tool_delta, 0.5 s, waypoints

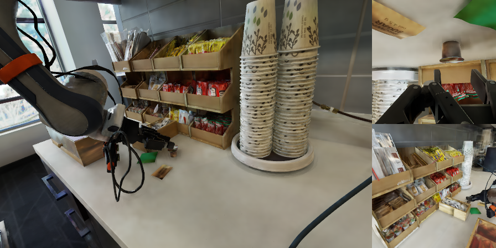R -91 276 533, 79 53 31, -36 0 93, 46. Camera 329, -5 38 92, 99 12 0

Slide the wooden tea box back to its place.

R459512371490533490501
